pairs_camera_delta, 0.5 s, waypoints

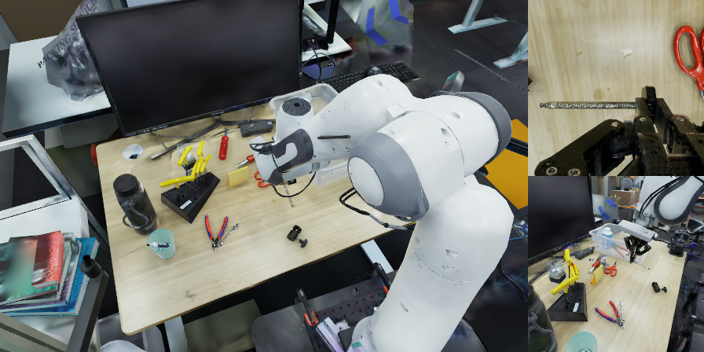R 64 8 1106, -3 51 86, -28 -83 49, 12. Camera 1004, 0 -61 -79

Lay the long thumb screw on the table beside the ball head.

position x=-21 y=+58 z=+56 rotation rx=+0.7 ry=+0.1 rz=+1.0 grip=-12
